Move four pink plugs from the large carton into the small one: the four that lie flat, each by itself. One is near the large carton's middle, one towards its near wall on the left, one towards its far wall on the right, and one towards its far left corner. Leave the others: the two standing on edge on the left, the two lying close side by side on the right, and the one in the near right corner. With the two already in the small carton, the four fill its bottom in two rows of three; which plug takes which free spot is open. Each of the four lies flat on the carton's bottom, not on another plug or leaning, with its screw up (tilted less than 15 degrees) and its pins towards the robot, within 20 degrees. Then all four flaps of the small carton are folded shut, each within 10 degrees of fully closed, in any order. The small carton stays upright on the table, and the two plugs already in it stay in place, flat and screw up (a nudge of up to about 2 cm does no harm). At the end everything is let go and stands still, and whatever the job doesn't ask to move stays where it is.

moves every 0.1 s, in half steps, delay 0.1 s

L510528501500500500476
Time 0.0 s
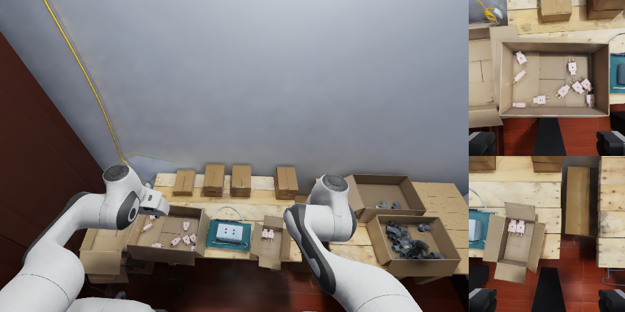C552 R568713338498600500600502499079e566630222 L416712344499600503600501493079e410630227

L520556499498500500478
L530584500498500500493
L528578500498500498510
L533588501496500499479
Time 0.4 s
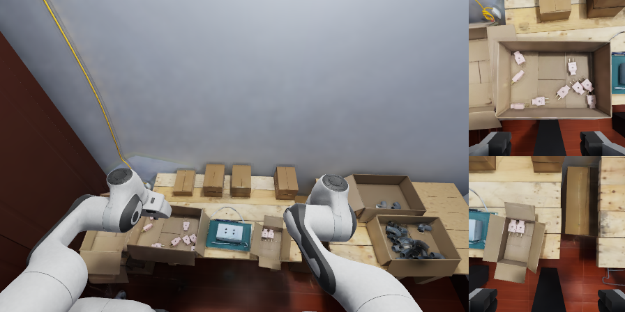C552 R568713338498600500600502499078e566630222 L417717344498600503600502492054e410630228

L535592503495498497479
L539600502497498496490
L533580501497498496510
L532586499495498497480
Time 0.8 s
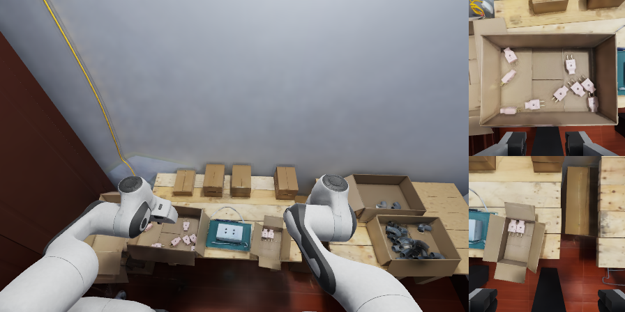C552 R568713338498600500600502499078e566630222 L421728344498600503600502490031e411627235

L532588499495498497479
L535598501495498497490
L534608499495496497500
L532614497495496497492
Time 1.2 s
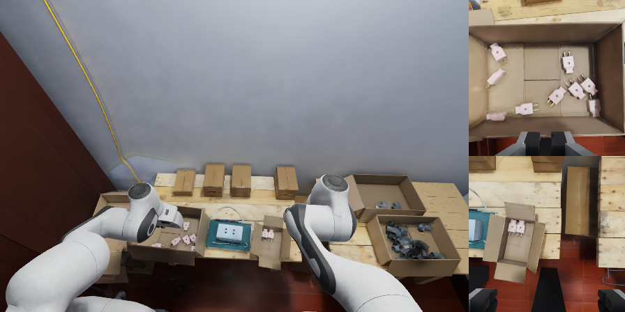C552 R568713338498600500600502499078e566630222 L424739344498600502599502490009e411625245

L526610498495496497491
L522610499495496497500
L516606500495496497500
L514600498
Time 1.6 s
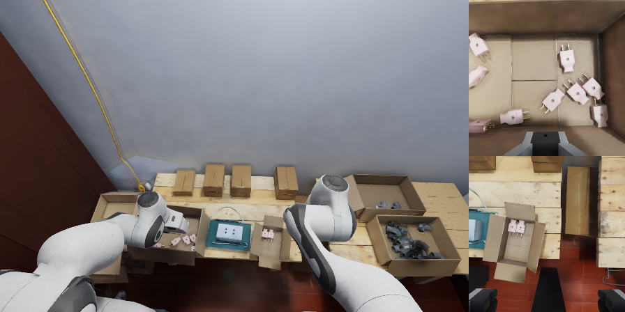C552 R568713338498600500600502499078e566630222 L427753344499600502599501490000e413623260

L512576496
L510566497
L508554499
L507548503
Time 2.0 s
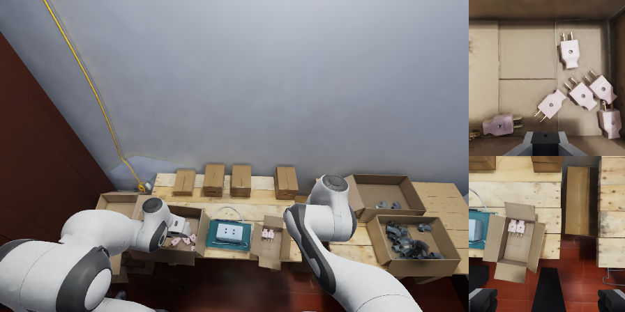C552 R568713338498600500600502499078e566630222 L428764344500600500600500490000e415624273

L505544503
L505540503
L505538503
L505536505
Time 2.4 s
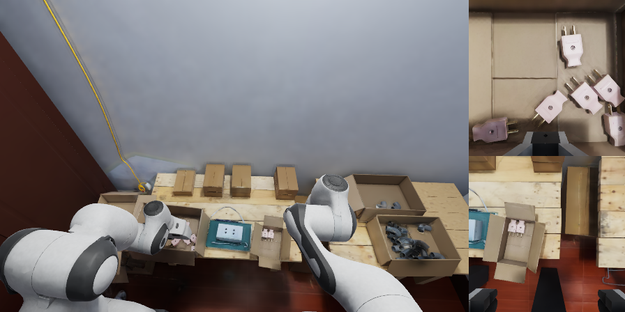C552 R568713338498600500600502499078e566630222 L428768343500600500600500491000e416625279

L503534506
L503534506
L503530506
L501524506
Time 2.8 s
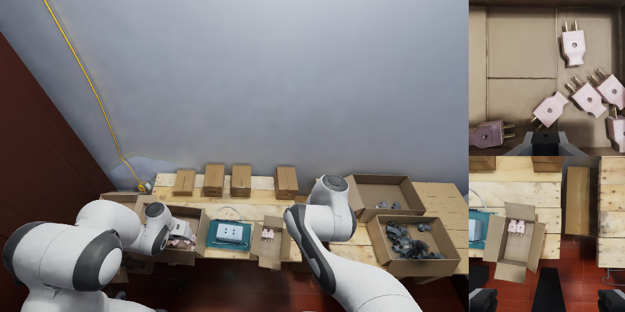C552 R568713338498600500600502499078e566630222 L428771343500600500600500491000e416626283

L501520506
L501516506
L501514504
L499512504
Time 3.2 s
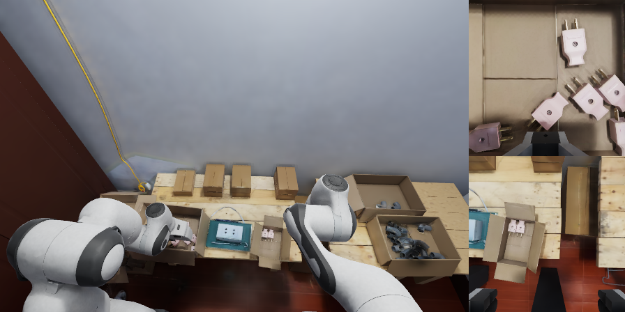C552 R568713338498600500600502499078e566630222 L429772344500600500600500491000e416627285

L499512504
L496510503
L496506503
L496502503
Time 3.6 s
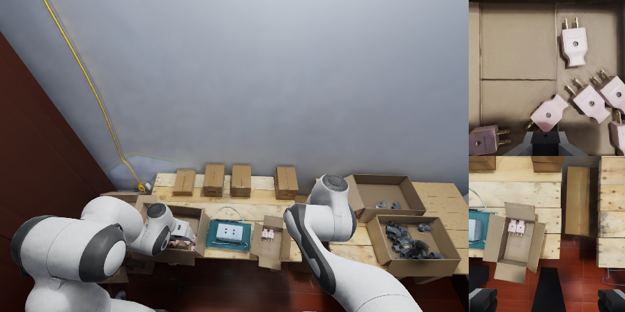C552 R568713338498600500600502499078e566630222 L429774344500600500600500491000e416628287

L498500500
hold
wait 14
L500512498
L500524498
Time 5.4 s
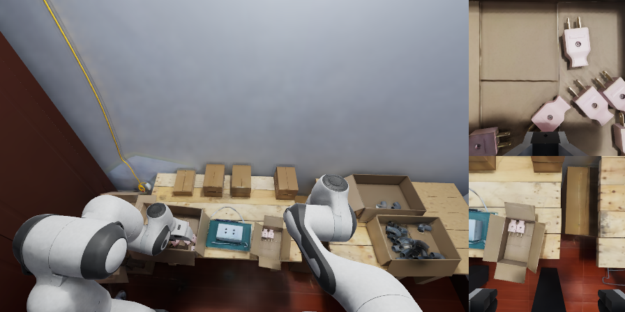C552 R568713338498600500600502499078e566630222 L429774344500600500600500491000e416628288

L499526496
L501536496
L504542497
L504544499
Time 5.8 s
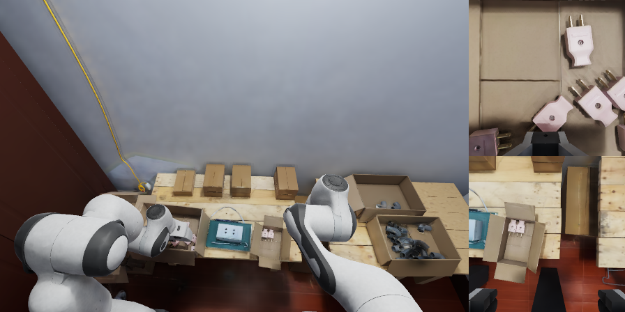C552 R568713338498600500600502499078e566630222 L428776344500600501600500491000e416629289

L504542501
L505538503
L503534506
L503530510
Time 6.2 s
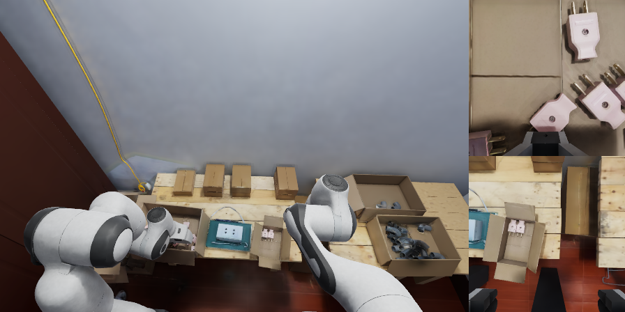C552 R568713338498600500600502499078e566630222 L428779343500600501600500491000e417630294

L503526510
L504524512
L504524512
L504524512
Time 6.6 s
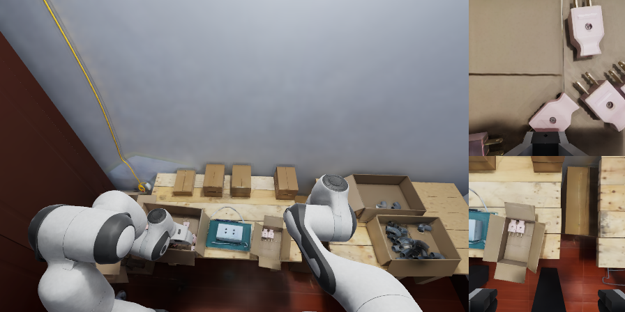C552 R568713338498600500600502499078e566630222 L428781342500600501600500491000e417631296

L504524512
L506524511
L506522511
L504520512
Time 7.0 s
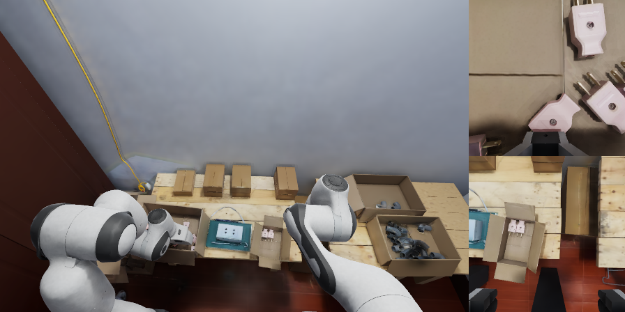C552 R568713338498600500600502499078e566630222 L428782342500600501600500491000e418632297

L504520512
L504518512
L503516510
L503514506
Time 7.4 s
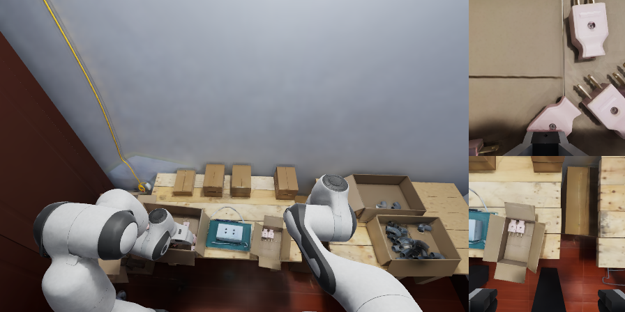C552 R568713338498600500600502499078e566630222 L428783343500600500600500491000e418633298

L502508502
L502508498
L502508498
L500508498
L498506498
L496506501
L492506501
L490506503498504500500
L487506506498508500500
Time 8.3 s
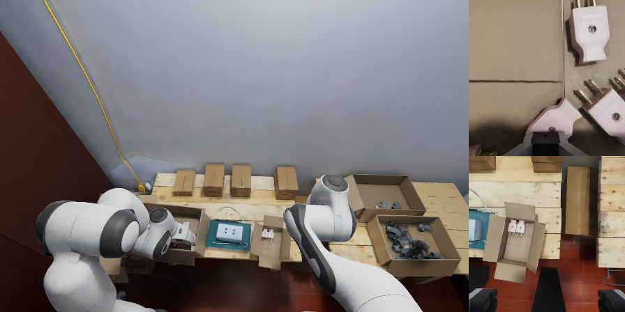C552 R568713338498600500600502499078e566630222 L428783344500600501600500491000e418633299

L483506511498510500500
L478506513498514500500
L474508518498518500500
L471508520498522500500
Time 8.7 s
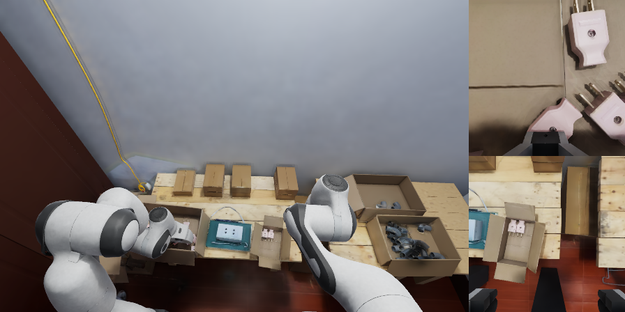C552 R568713338498600500600502499078e566630222 L428783345500600501599500488000e417633300

L469508521498524500500
L469506521496526501500
L469506521496526501500
L469506521494526501500
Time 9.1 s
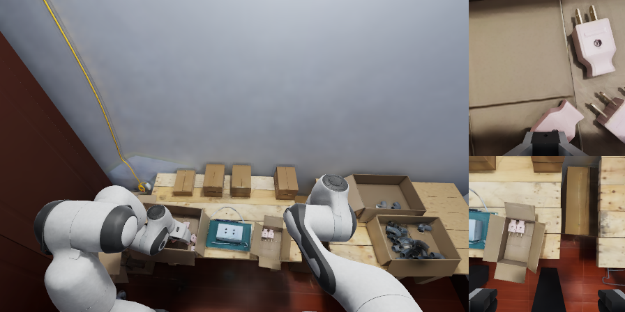C552 R568713338498600500600502499078e566630222 L425783349500600502598500478000e416634301

L470506519494526501500
L472506518494526501500
L472506518494526501500
L474506518494526499500
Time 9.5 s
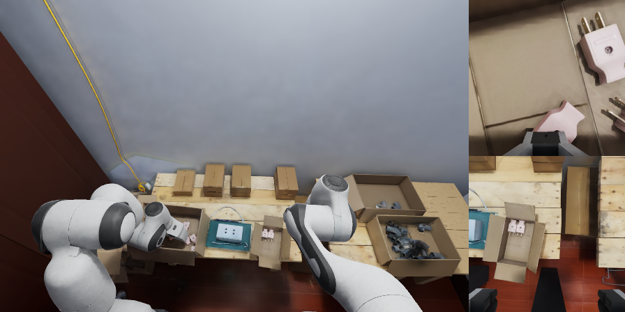C552 R568713338498600500600502499078e566630222 L422783352500600503594501467000e414635302

L472506518494526499500
L472506518494528499500
L472506518494528501500
L472506518494526501500
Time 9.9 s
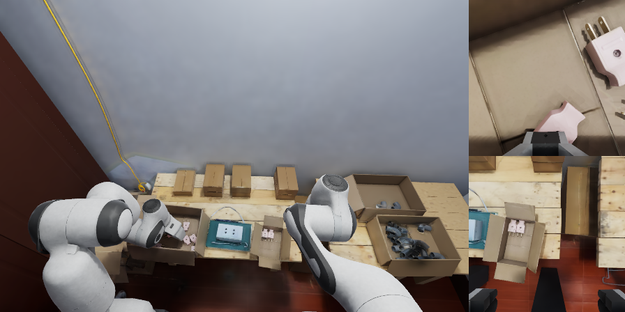C552 R568713338498600500600502499078e566630222 L419783356500600503590501457000e411635303

L479506511494520501500
L484506504494514499500
L490492499494508499500
L493478497494506499500
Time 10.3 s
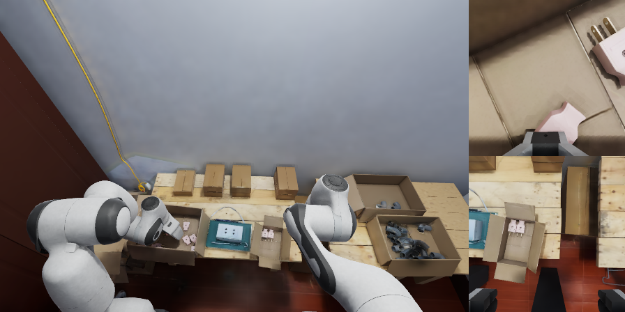C552 R568713338498600500600502499078e566630222 L417783358500600503587501450000e410636304

L497460496494500501514
L501444494496496501507
L503442493496482501514
L501444490498468500505
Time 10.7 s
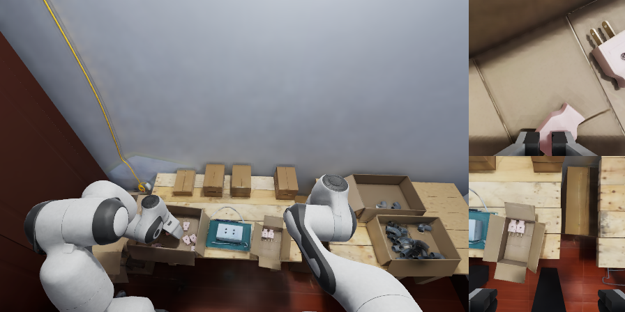C552 R568713338498600500600502499078e566630222 L418782359500600501587500451009e409635303

L498450486498456500516
L497458482498450500514
L501464480496450501519
L505466477496450501512
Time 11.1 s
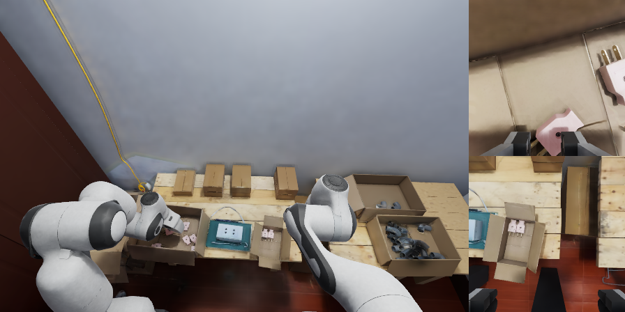C552 R568713338498600500600502499078e566630222 L418779360500600501595500469025e409634301

L503466477498448500520
L501464478498448500513
L498464476498448500519
L498462476498448500512
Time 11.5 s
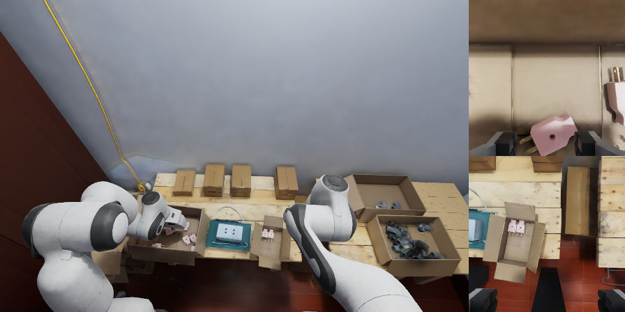C552 R568713338498600500600502499078e566630222 L419779360500600501600500494046e411633300

L500462474498448500519
L500462474498448500513
L502462473498448500520
L502462473498448498512
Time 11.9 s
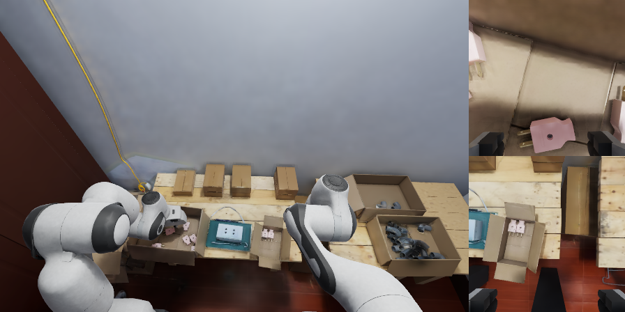C552 R568713338498600500600502499078e566630222 L419778360500600501598500519067e412633299

L500464474498462498508
L500466474498478498500
L498468474498488498500
L498470474498494498500
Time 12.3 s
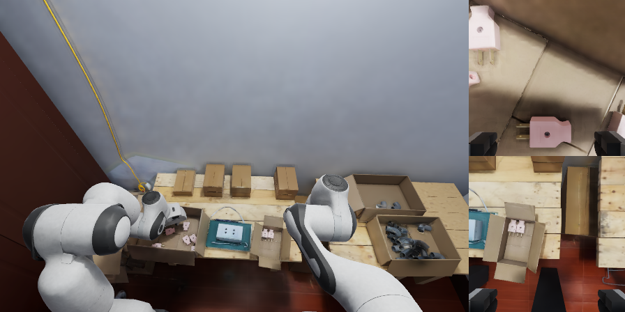C552 R568713338498600500600502499078e566630222 L419777360499600501593500536076e413632298

L500470476
L500470476
L501468482
L501470492
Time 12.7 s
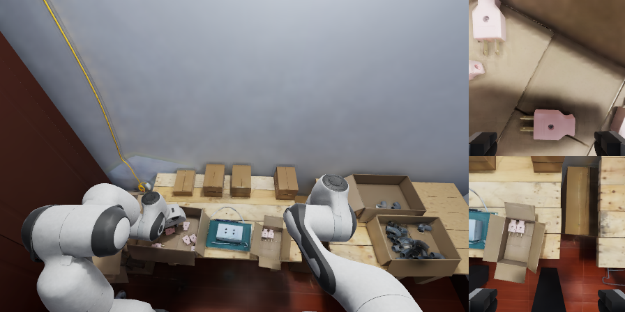C552 R568713338498600500600502499078e566630222 L419777357500600498592501538076e413632297

L500474500
L501482506
L501492506
L501502506
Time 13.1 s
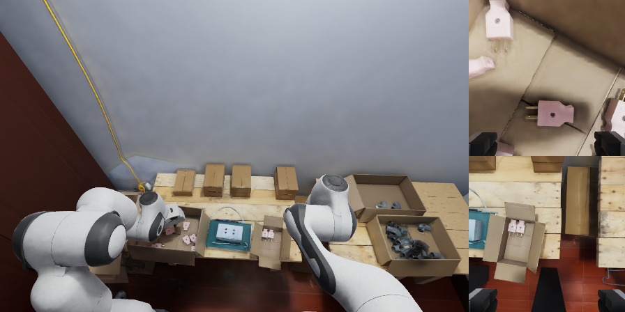C552 R568713338498600500600502499078e566630222 L419773356500600500592500538076e413629292

L501506504
L501508504
L501508504
L501508504
L499508504
L499508504
L499508504
L499508504
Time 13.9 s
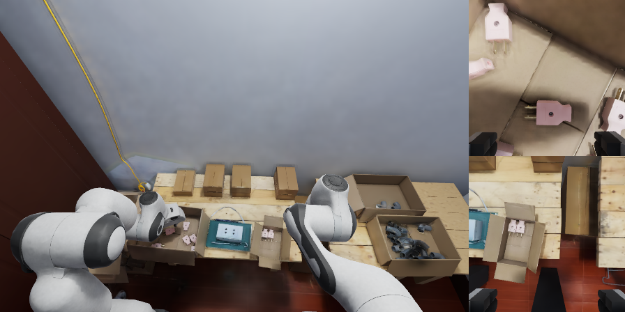C552 R568713338498600500600502499078e566630222 L419772356500600500593500538076e413629291

L499506506
L499504506
L499502508
L501500506
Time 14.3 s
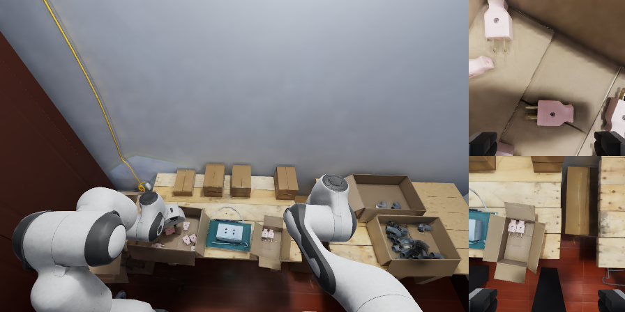C552 R568713338498600500600502499078e566630222 L419773356500600499593500538076e413630292

L501500504
hold
hold
hold
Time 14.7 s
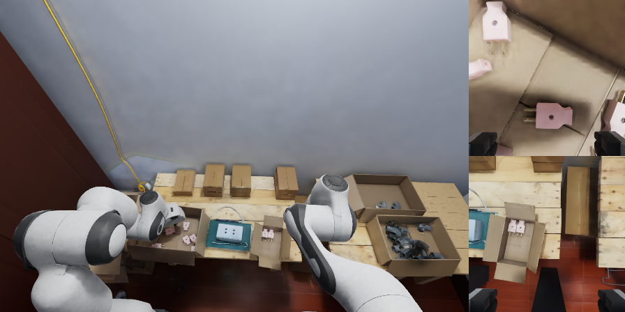C552 R568713338498600500600502499078e566630222 L419773357500600499593500538076e413630293

L500518502500502500500
L501534504500504500500
L499542506500506500500
L499548506
L499544506
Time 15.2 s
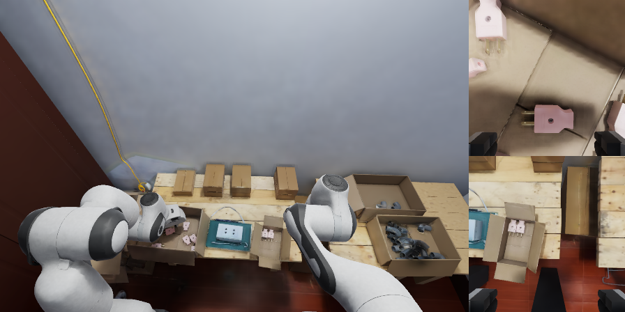C552 R568713338498600500600502499078e566630222 L419777357501600500593499537076e413631296

L497538505
L497530505
L497520505
L495516505
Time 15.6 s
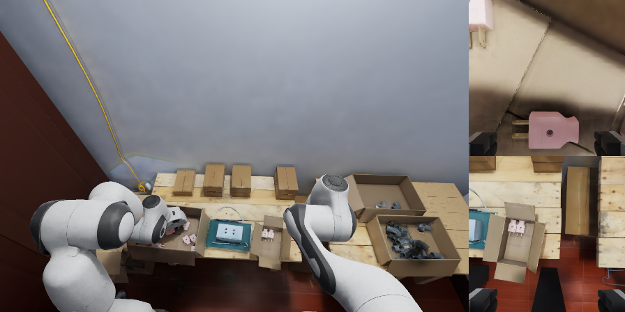C552 R568713338498600500600502499078e566630222 L419782357501600499593499536076e413635302

L495514505
L494510503
L494510503
L494510503
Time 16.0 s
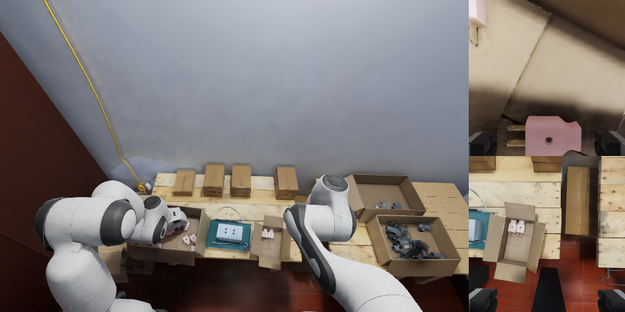C552 R568713338498600500600502499078e566630222 L419784357501600499593499536076e413636305

L494508503
L494506503
L494504503
L494502503
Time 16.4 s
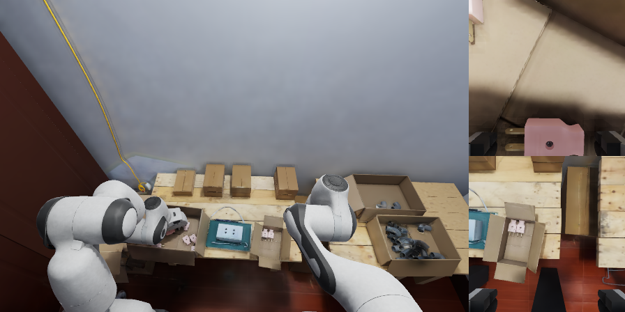C552 R568713338498600500600502499078e566630222 L419785357501600499593499536076e413637306

L494500503
L496500503
hold
hold
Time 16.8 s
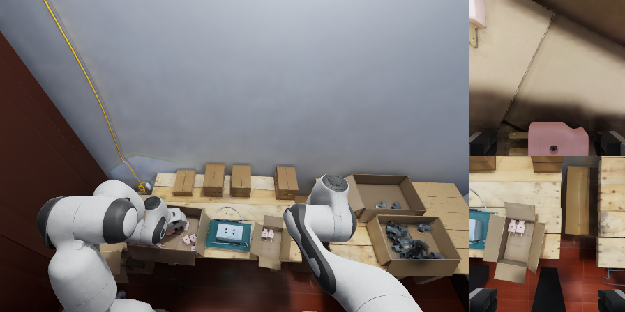C552 R568713338498600500600502499078e566630222 L418786357501600500594500535076e413637306

hold
hold
hold
hold
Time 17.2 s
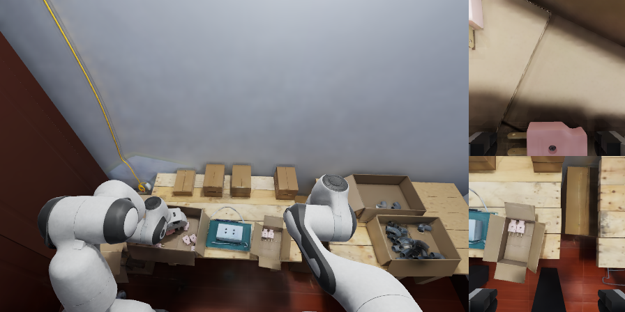C552 R568713338498600500600502499078e566630222 L419786358500600500594500534076e414637306

hold
R529498490 L500500500500498500477
R556494480 L500500500500498500477
R565494476 L500500500500500500489
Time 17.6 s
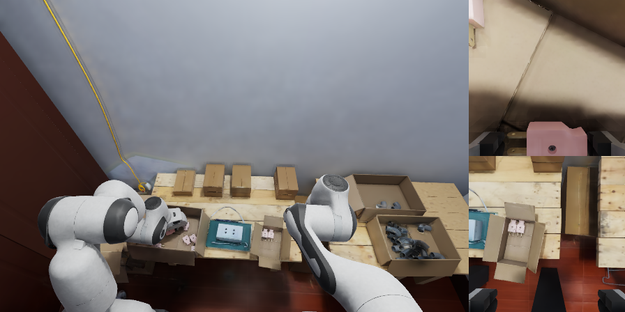C552 R568713338498600500600502498078e566630222 L419786357500600500594500535061e414637306

R582490468 L500472500
R589488461 L500446500
R577490462 L500438498
R573490461 L501412494500500500506
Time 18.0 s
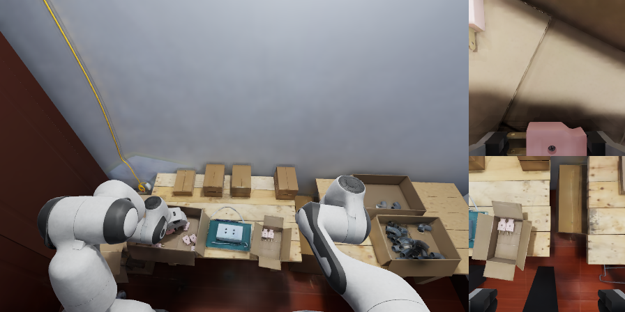C552 R579713336497600500600503497078e566631220 L419785358500600500593500535057e414636305

R569492460 L503392490
R571494459 L504376483
R554496466 L505396477
R563496462 L522404469498494498500
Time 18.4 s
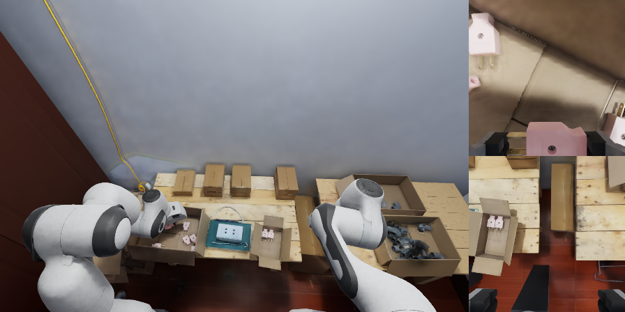C552 R589711332497600500600503497078e565632218 L419774361499600501594500535057e414631296

R573494459 L541414462498490498500
R569494462 L545430461498490498500
R573492461 L565444460497484496500
R573488461 L579458458497478496500
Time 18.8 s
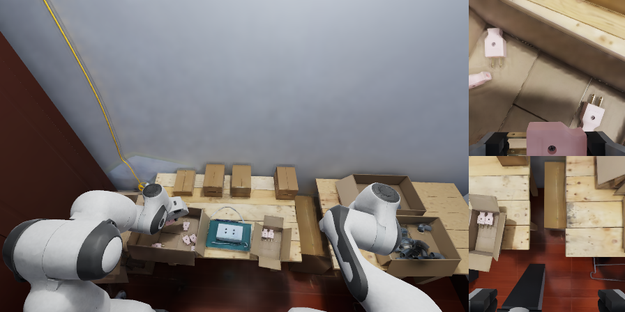C552 R598711329497600500600503497078e564633217 L424764361498600501593501538057e414627285

R573486463 L587468457495474497500
R573486463 L593476458495474497500
R574486465 L595480460495474497500
R574488465 L595482462495474497500
